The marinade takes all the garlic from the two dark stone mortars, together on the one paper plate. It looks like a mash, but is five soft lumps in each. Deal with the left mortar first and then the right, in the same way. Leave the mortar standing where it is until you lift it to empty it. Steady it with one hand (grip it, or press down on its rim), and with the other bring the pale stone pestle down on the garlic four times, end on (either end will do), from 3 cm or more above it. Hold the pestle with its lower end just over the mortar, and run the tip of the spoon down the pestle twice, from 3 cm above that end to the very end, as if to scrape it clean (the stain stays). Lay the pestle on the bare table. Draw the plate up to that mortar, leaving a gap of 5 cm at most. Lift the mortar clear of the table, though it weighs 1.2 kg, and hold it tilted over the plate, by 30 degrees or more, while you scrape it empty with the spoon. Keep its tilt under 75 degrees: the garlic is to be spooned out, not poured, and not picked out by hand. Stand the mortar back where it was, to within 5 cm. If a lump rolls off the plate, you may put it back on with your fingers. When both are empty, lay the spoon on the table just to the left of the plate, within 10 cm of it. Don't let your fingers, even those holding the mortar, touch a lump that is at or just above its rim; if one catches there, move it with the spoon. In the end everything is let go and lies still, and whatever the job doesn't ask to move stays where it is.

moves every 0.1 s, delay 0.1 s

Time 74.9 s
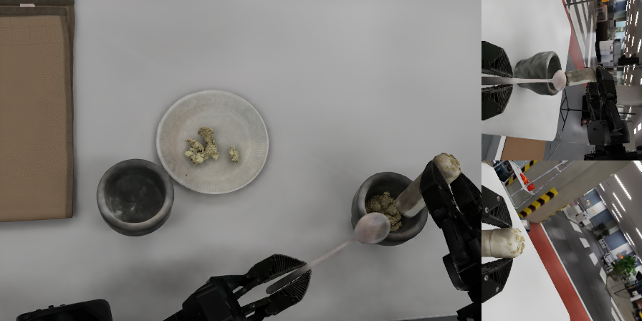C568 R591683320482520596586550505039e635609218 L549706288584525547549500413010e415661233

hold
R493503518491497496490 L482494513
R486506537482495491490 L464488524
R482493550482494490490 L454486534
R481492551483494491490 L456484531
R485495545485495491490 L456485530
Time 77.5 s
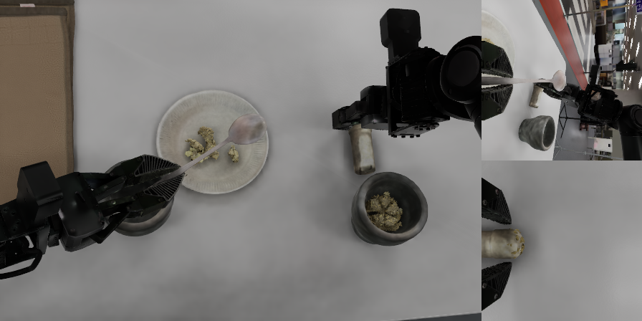C568 R579725353499597524600501503051e596631270 L504691317584525547549500413010e391642232

R500503496
R500502498
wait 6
R499478497500498499500
R497457495501496498500
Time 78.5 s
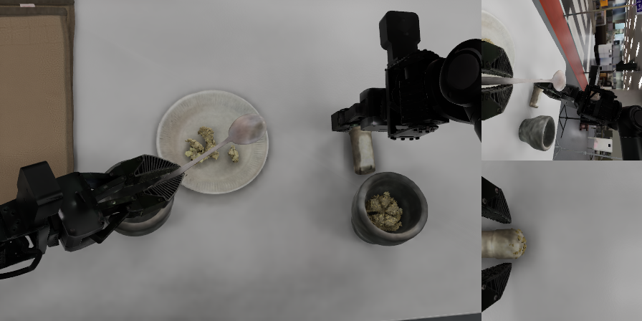C568 R579724351499597523600500504053e598631269 L504691317584525547549500413010e391642232

R487465495505489496500
R478485491507482493500
R473500483506478491494
R473502483507478490494
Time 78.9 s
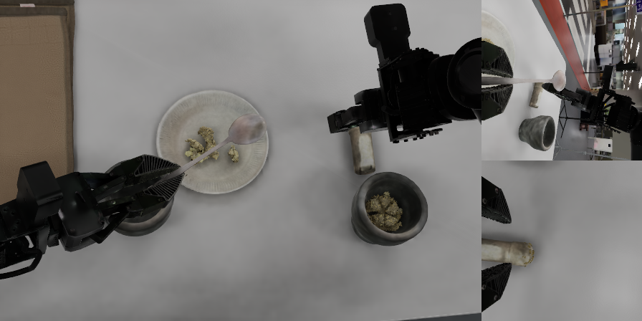C568 R572714347503595531596489525052e604630265 L504691317584525547549500413010e391642232

R472502483507477491491
R472503482507477491494
R473502482507477490493
R471502482507477490495
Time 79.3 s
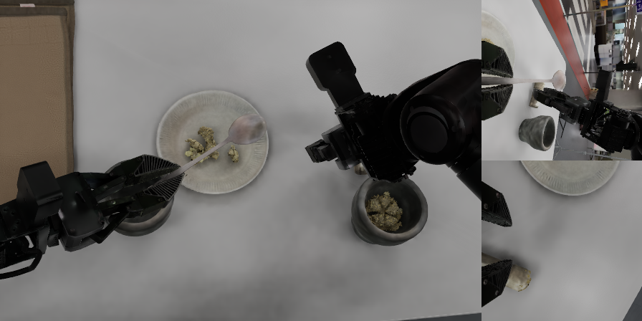C568 R564714342504591542584474549044e607632261 L504691317584525547549500413010e391642232

R471502482507477490493
R472503481506478491495
R472502481507478491494
R473501483507478490495
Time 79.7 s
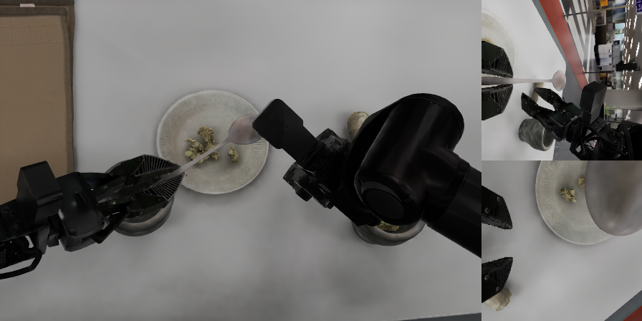C568 R551715334501584554556455569037e608632260 L504691317584525547549500413010e391642232

R473502482506477490494
R472501483507477490495
R472501482507477490494
R472502481507477490495
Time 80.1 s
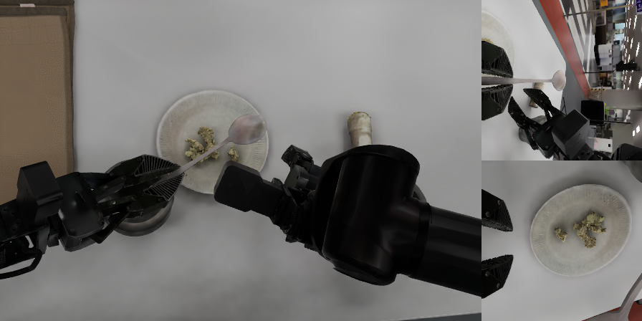C568 R541716327494579562525441577030e607631262 L504691317584525547549500413010e391642232

R473502482507478490493
R473502481506478490495
R476501484505480492493e489487516
R480501487505483492495
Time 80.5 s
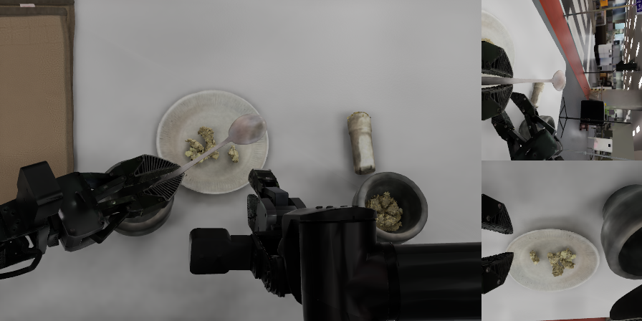C568 R530716320484574565493433574024e604628266 L504691317584525547549500413010e391642232

R487500492505488494500
R490500493503491496500
R496500498501495498500
R497499500
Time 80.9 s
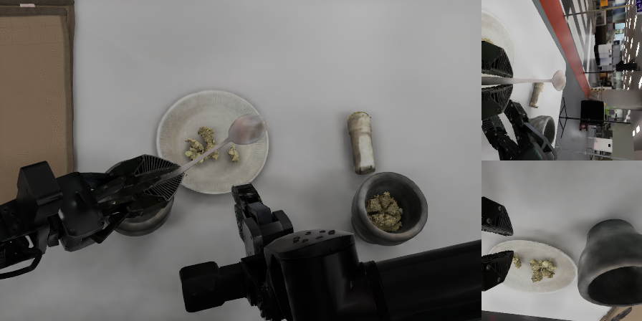C568 R526717317480572566479431569021e601626269 L504691317584525547549500413010e391642232

R499499502
hold
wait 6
R499509505
R497518510
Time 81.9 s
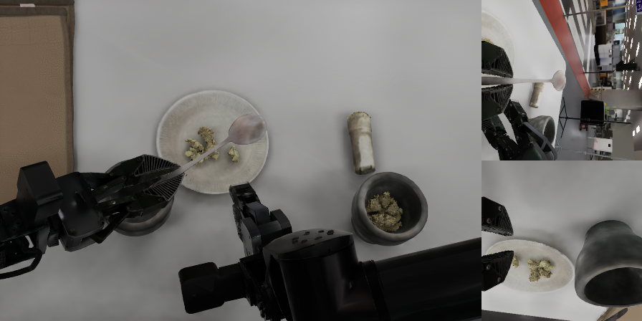C568 R525717318479572566479430569021e601625270 L504691317584525547549500413010e391642232

R499519509
R500515507
R499508507
R499504507
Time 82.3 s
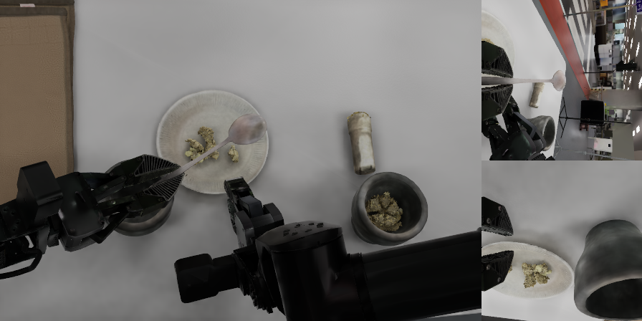C568 R524723322479572566479430569021e598627271 L504691317584525547549500413010e391642232

R497501508
R498500509
R499500506500501500480
R501500503500501500480
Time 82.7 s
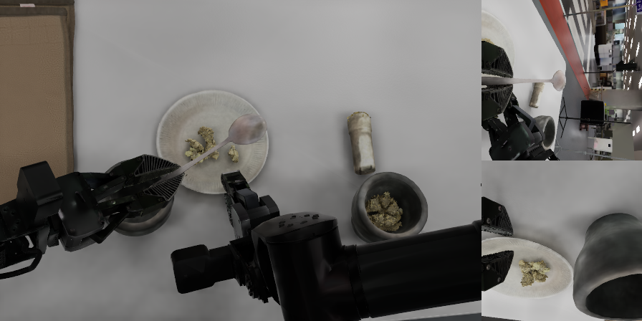C568 R523723325479572566479431569014e597627272 L504691317584525547549500413010e391642232

R500500500500500500487
R501501499500500500495
R501501499500500500495
R500501499500500500495
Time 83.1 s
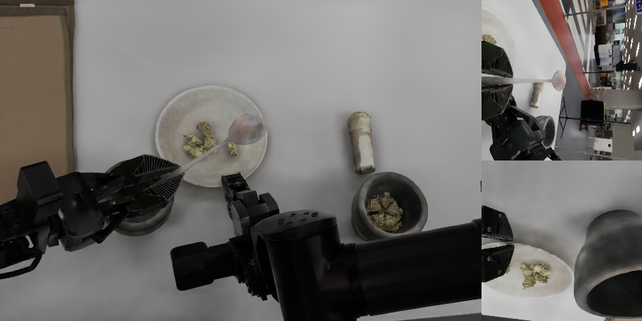C568 R523723326479572567479430569006e597626272 L504691317584525547549500413010e391642232

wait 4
R515501493
R530501486
R539501483
R536500482
R536500482
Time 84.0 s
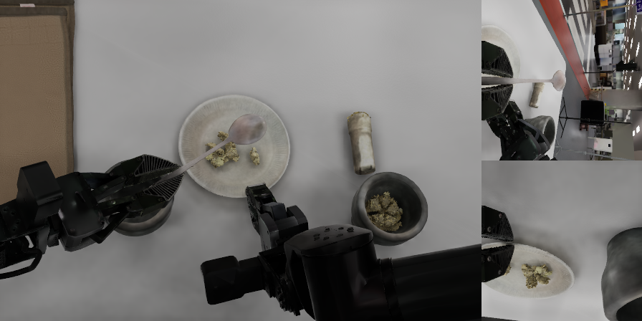C568 R534723321479571567480430568006e606623267 L504691317584525547549500413010e391642232

R537500482
R533501485
R528501487
R520500490
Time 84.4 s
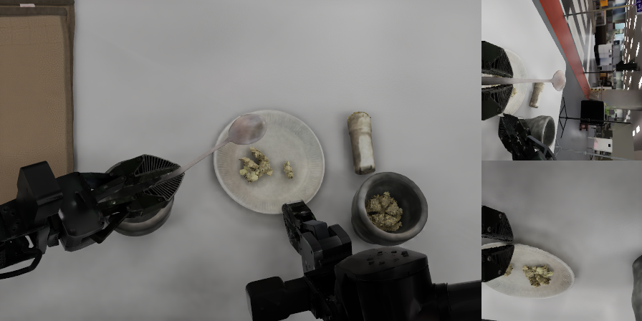C568 R549723315479571567479430568006e616618259 L504691317584525547549500413010e391642232

R515501492
R507501496
R502501498
hold
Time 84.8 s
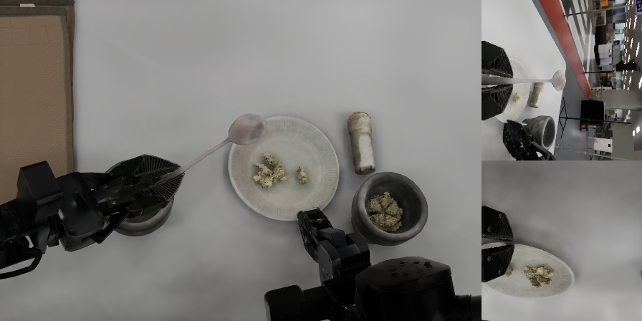C568 R553723313479571567479430568006e619617256 L504691317584525547549500413010e391642232

Re502502496
R501500499499500500516
R500500499499500500516e499498502
R499499500500500500514e498498504
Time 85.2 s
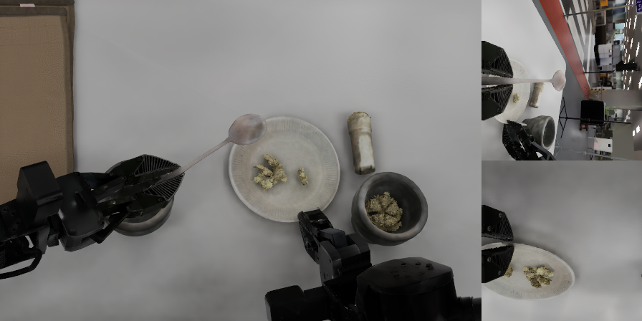C568 R553724312480572566480431569015e619617256 L504691317584525547549500413010e391642232

R499499501500500500506
hold
hold
hold
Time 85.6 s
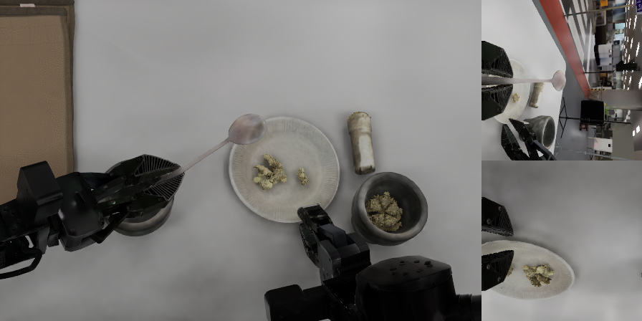C568 R553723313480572566479431569020e619616256 L504691317584525547549500413010e391642232

hold
R501496497500500500514
R502493494500500500514
R506491483501501502513
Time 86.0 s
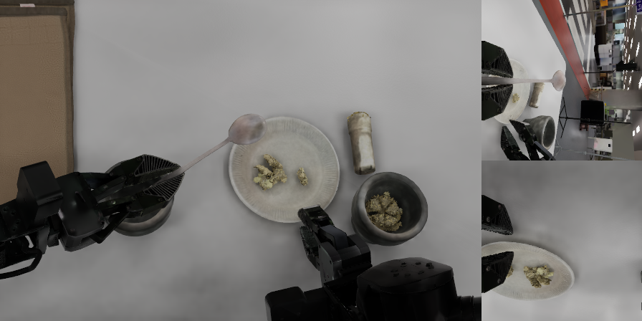C568 R553723311480572566479431569026e620616255 L504691317584525547549500413010e391642232

R509491473501503504507
R514493469500508511512
R514493472500511518510
R519494473499513519516
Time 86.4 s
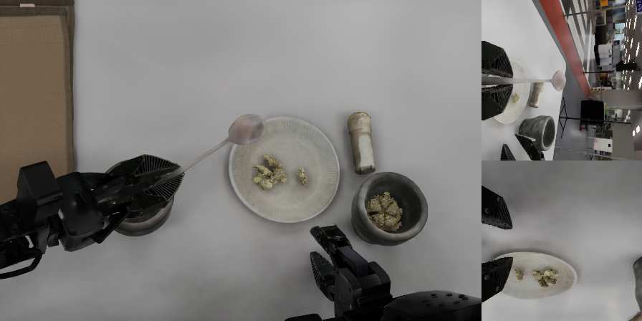C568 R557719301476569568494429570040e627614244 L504691317584525547549500413010e391642232

R520493473499514519511
R519493475500514519516
R520495476500514518512
R521498482500514518516
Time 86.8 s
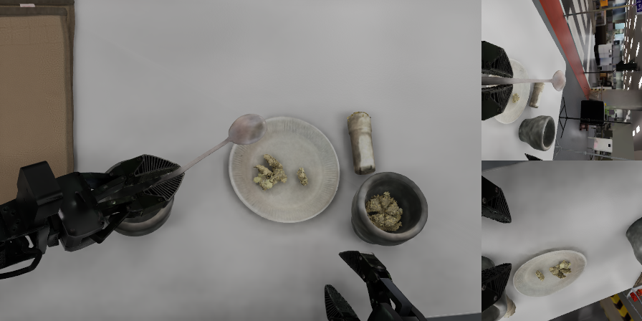C568 R564715290469561573532434568059e634610224 L504691317584525547549500413010e391642232

R521500486499514519512
R522503492499514518514
R522504497500514518510
R520507504500513518510
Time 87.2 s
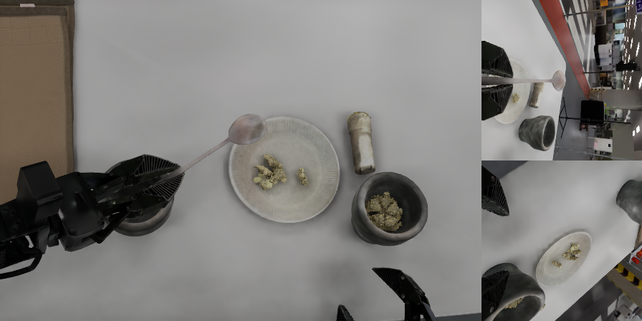C568 R570715286468553578559447561073e635609218 L504691317584525547549500413010e391642232

R520510508499513518507
R519511515500512518509
R519513519500512518507
R518515522499512518509e488529520
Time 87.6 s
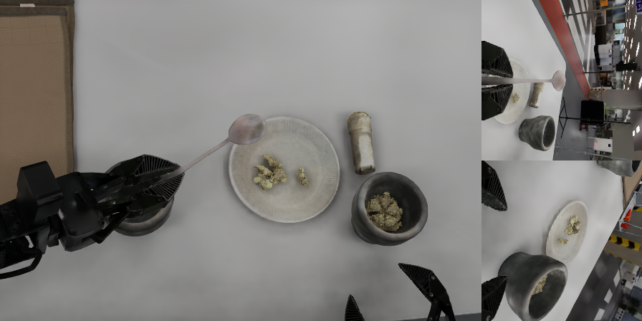C568 R577717291469545584583469547083e633615227 L504691317584525547549500413010e391642232

R517515523500513518506e487531514
R515512521500512516509
R511511518500509514506
R509507513500506510500
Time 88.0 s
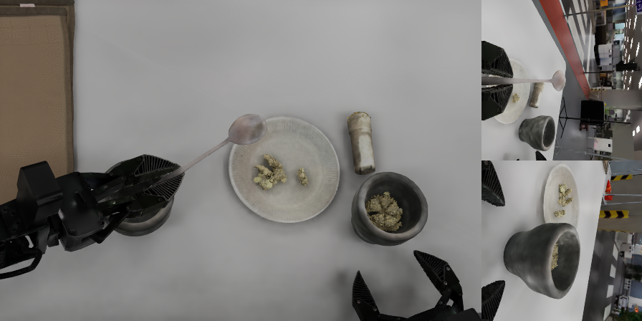C568 R584722302474538589595496529093e628626233 L504691317584525547549500413010e391642232

R505506509500504506500
R503503505500502503500
R500500502
hold
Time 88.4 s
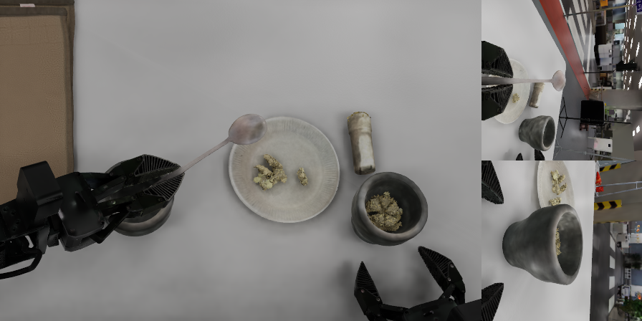C568 R585724303475537590596501526094e626630234 L504691317584525547549500413010e391642232

hold
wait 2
R497500513
R494501524
R491501530
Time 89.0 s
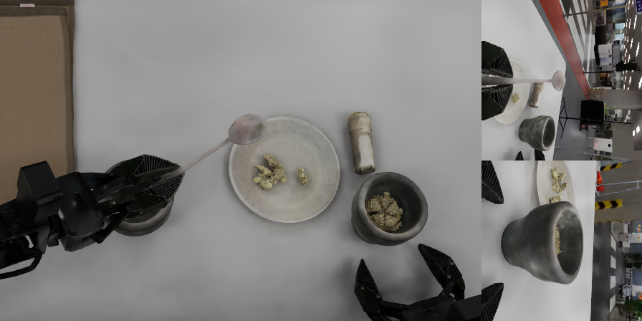C568 R585725306475537589597501526094e625630235 L504691317584525547549500413010e391642232

R492502529
R494502525
R495501522
R496501516
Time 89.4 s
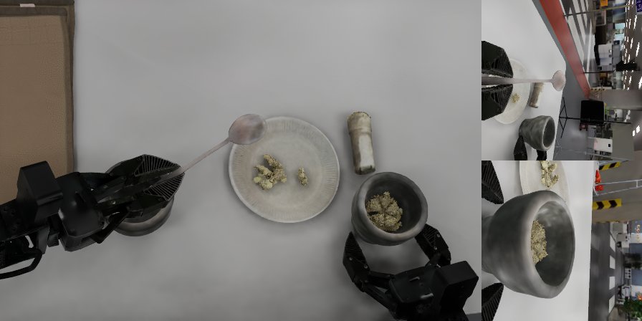C568 R582726317475537590596501526094e623631240 L504691317584525547549500413010e391642232

R496500512
R499500506501500500460
R500500503501500500460
R500500501500500500460
